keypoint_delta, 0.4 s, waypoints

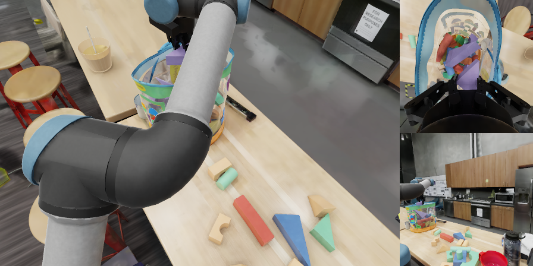R -53 491 710, -2 99 10, -73 -8 68, 45. Camera 790, 0 78 62, 100 0 0

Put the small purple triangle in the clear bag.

R497547504471496523529503468
